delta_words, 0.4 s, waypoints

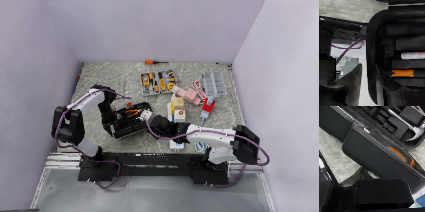R -54 857 332, -68 63 38, 49 0 87, 0. L -247 862 323, 15 88 -44, 95 -2 30, 21. Camera 976, 0 87 50, 100 0 0

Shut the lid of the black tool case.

R left 6 up 12 away 9 tipaway 2 cw 1 tipleft 2 L left 2 up 12 away 47 tipaway 3 ccw 2 tipright 1 open 2
